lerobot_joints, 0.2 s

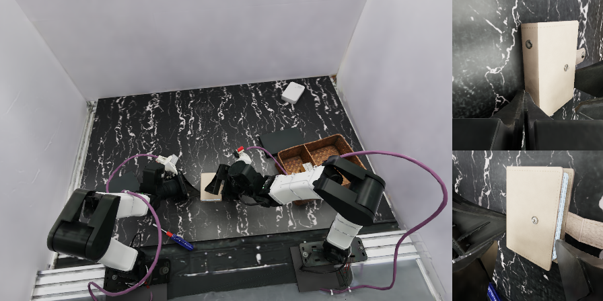R joints 53 97 39 21 4 62, 241 40 43, 54 58 -61, 3 -73 -68, 65. L joints -19 88 22 23 30 -37, 252 112 16, 44 -68 -59, -9 -69 72, 0. Camera -143 26 891, 54 -4 -84, -10 -99 -2
{"right_j1.pos": 52.7, "right_j2.pos": 96.9, "right_j3.pos": 38.7, "right_j4.pos": 21.0, "right_j5.pos": 3.9, "right_j6.pos": 62.4, "right_grip.pos": 72, "left_j1.pos": -19.0, "left_j2.pos": 88.2, "left_j3.pos": 22.0, "left_j4.pos": 23.0, "left_j5.pos": 29.5, "left_j6.pos": -37.1, "left_grip.pos": 0}

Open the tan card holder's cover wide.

{"right_j1.pos": 52.7, "right_j2.pos": 97.0, "right_j3.pos": 38.9, "right_j4.pos": 21.6, "right_j5.pos": 3.8, "right_j6.pos": 62.5, "right_grip.pos": 73, "left_j1.pos": -19.0, "left_j2.pos": 88.2, "left_j3.pos": 22.0, "left_j4.pos": 22.9, "left_j5.pos": 29.5, "left_j6.pos": -37.1, "left_grip.pos": 0}
